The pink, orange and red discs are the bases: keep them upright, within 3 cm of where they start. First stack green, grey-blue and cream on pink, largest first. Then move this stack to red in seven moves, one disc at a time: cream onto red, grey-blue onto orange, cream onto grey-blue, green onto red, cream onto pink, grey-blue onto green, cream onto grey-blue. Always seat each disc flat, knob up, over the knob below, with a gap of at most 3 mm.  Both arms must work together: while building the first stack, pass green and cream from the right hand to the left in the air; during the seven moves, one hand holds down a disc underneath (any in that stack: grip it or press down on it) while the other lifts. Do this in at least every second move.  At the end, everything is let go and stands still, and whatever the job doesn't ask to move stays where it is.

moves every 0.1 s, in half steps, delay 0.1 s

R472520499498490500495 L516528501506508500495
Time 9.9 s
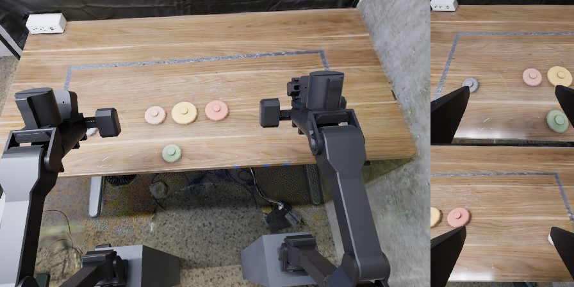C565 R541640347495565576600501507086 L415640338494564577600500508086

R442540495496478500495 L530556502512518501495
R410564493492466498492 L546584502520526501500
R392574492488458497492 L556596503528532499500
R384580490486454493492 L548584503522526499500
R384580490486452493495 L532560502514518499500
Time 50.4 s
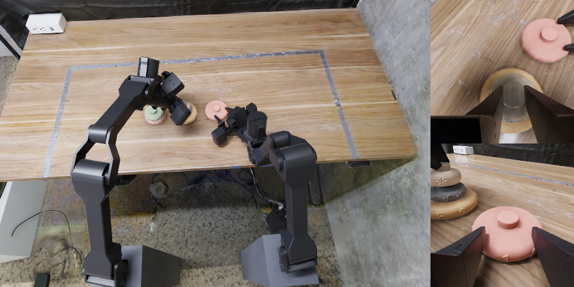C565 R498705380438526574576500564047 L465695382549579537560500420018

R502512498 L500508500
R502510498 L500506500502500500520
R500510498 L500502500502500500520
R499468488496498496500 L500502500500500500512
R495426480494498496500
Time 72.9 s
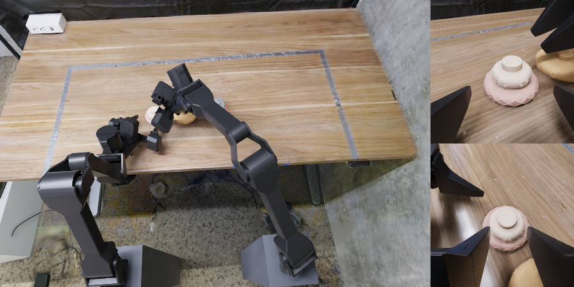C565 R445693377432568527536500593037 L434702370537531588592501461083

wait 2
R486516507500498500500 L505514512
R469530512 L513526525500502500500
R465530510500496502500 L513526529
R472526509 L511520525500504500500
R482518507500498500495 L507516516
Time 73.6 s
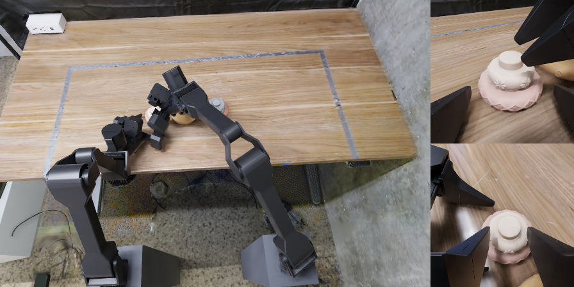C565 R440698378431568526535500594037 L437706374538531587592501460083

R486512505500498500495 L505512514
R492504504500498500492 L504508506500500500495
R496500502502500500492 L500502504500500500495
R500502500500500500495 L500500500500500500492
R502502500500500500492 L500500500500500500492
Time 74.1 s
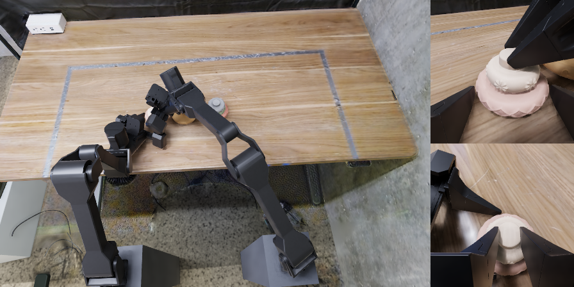C565 R438700380431568525534500594021 L437708376539531587591501459075

R500500500500500500492 L498500502500500500495
R500502500500500500492 L500500500500500500492
R500484500500500500492 L500500500500500500495
R502468498500500500495 L500502500500500500495
R536442502500506500495 L500500500500500500492
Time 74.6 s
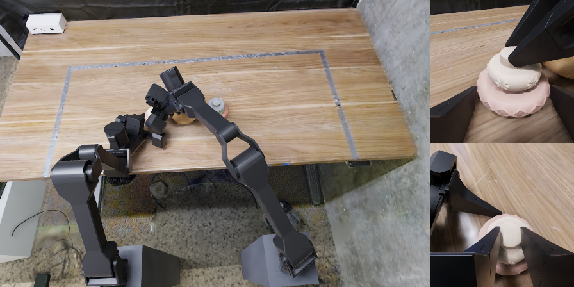C565 R438698379431568525534500594018 L437708376538531587591501459070

R568422506500510502506 L500500500500500500495
R606436512500518500500 L500500500500500500495
R628456513500522500500 L500500500500500500495
R640482511500524500500 L500500500500500500506
R644496512500526500500
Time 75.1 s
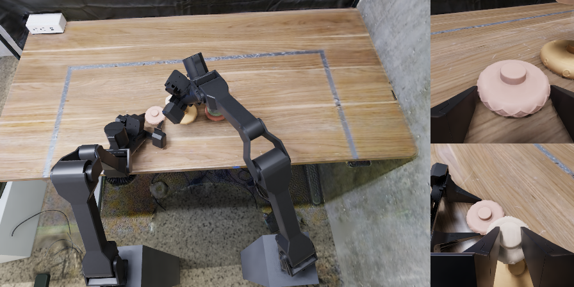C565 R464685382435568535548500588018 L437708376538531587591501459069

R639508513500526500500
R636514513500526500500
R602520509500520500500
R568522506500514500500
R528512501
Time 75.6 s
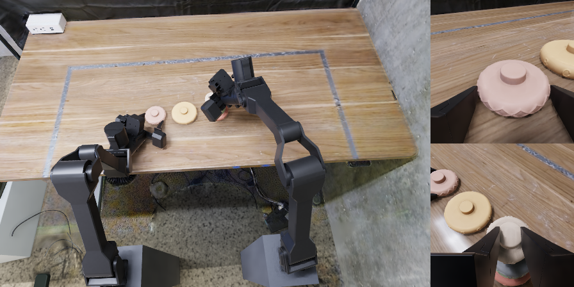C565 R492688385443568547564500577018 L437708376538531587591501459069

R508504500
hold
hold
hold
hold
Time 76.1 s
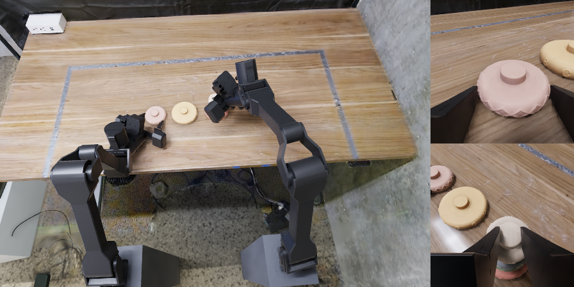C565 R493688385444568547564500576018 L437708376538531587591501459069

R500506500 L500500500500500500515
R502516500 L500500500500500500515
R502520498 L500500500500500500510
R500520498
R500512500 L496476494
R500508500 L495454486500498500500
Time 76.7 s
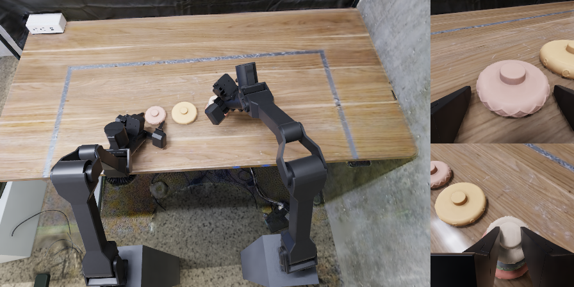C565 R493692385444568548565500576018 L437708376539531587591500459083

R500504500500500500519 L486454465500494500500
R500502500500500500519 L479466451500490500500
R500502500500500500512 L477482449498490500500
L478488457500492500500
R521478481500506500528 L487494475
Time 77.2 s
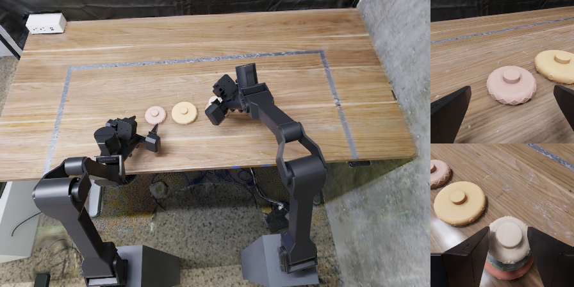C565 R493692385444568548565500576037 L433699365533532589594501465083

R542452464500510500529 L496496492
R550448461500514500517
R546458464500514500500
R527478477500508500500
R510494493
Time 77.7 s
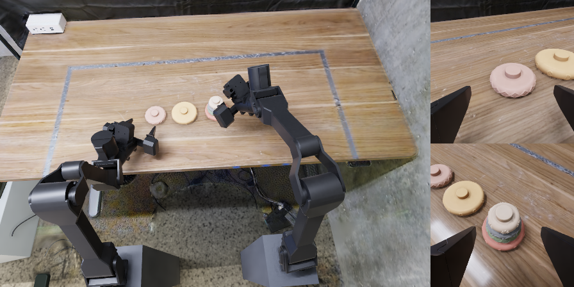C565 R502683377448567552571500571066 L432699364532531589594501466083

hold
hold
hold
hold
hold
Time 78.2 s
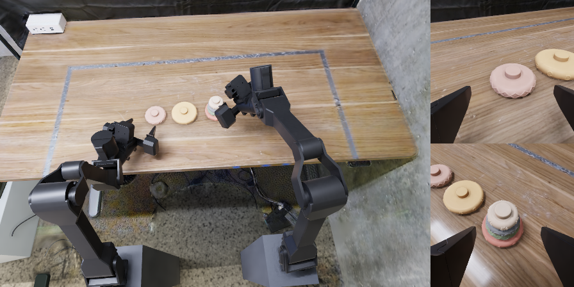C565 R503682377448567553571500570066 L432698364532531589594501466083

hold
hold
hold
hold
hold
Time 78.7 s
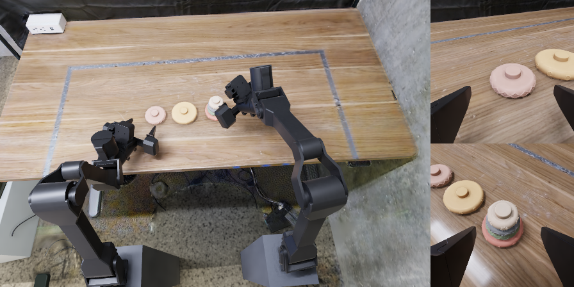C565 R503682377448567553571500570066 L432698364532531589594501466083

hold
hold
hold
hold
hold
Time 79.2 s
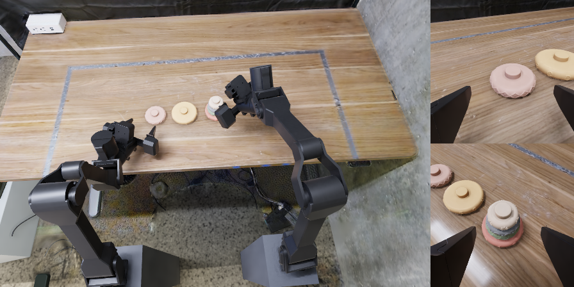C565 R503682377448567553571500570066 L432698364532531589594501466083

done
